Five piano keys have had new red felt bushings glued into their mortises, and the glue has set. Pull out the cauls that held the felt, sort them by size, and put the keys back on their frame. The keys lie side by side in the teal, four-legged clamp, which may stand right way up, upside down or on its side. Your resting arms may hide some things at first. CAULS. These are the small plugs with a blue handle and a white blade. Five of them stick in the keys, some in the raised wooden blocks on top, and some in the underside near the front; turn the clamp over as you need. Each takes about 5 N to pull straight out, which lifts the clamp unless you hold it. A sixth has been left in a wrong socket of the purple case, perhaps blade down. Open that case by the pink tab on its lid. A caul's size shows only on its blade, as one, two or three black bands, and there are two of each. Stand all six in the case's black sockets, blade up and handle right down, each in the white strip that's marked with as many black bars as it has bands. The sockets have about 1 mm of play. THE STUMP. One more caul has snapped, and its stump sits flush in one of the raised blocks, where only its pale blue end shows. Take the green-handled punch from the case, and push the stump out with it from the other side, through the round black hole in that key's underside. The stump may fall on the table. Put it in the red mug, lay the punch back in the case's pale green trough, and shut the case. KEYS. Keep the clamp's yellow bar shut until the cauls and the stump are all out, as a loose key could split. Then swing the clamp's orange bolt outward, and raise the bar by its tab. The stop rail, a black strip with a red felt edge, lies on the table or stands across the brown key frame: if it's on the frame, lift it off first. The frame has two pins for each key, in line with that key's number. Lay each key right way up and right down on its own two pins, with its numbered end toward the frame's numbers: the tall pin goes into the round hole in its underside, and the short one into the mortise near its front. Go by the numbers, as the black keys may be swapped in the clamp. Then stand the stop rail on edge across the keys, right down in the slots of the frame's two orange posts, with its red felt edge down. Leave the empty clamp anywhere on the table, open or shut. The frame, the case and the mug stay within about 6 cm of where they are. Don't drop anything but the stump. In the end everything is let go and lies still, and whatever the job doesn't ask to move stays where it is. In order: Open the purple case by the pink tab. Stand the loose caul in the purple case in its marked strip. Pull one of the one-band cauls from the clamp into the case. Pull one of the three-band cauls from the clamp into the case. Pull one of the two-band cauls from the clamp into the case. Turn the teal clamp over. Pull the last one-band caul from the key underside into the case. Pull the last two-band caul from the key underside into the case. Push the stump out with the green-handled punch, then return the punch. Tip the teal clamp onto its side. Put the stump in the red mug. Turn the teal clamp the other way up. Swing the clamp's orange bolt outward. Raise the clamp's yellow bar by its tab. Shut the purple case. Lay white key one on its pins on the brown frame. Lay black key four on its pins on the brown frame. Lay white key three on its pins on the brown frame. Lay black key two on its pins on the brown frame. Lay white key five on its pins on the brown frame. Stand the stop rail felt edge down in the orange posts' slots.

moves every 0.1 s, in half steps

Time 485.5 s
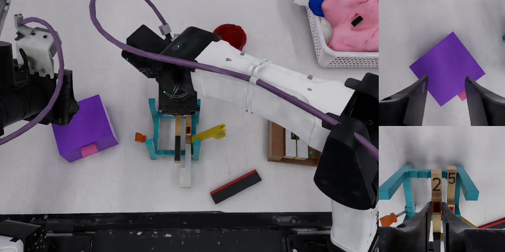C567 R492645329499592538600501499013 L435632325516572567597500476050

R510370488
R531386480494500494490
R549402478492500491490
R584426474490500491490
R608434477492500491490
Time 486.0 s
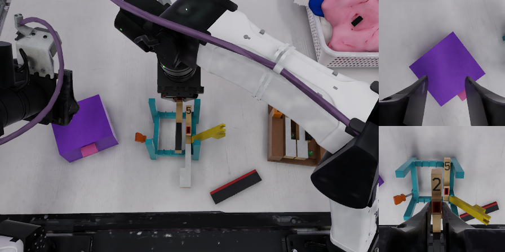C567 R494631328501593537600500499013 L435632325516572567597500476050

R645432493495502496490
R674424506
R685436524501504504490
R677458536503504505490
R660492544503502505490
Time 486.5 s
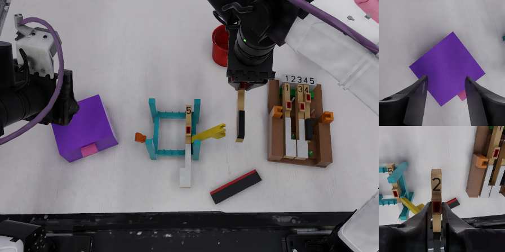C567 R527625333507594534599496490013 L435632325516572567597500476050

R649516546503498505490
R642524549504496508490
R641520552508496509490
R624520553512494510490
R608526550514492509490
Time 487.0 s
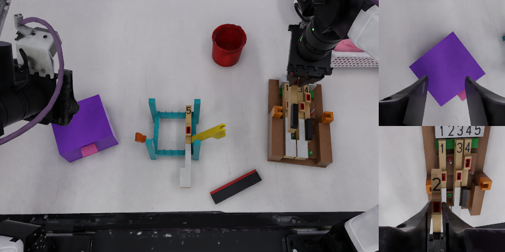C567 R558637341510595530598495483013 L435632325516572567597500476050

R564542537514490509490
R532554527514488509490
R506552521514490509490
R495548522515492507490
R494518525515494507490
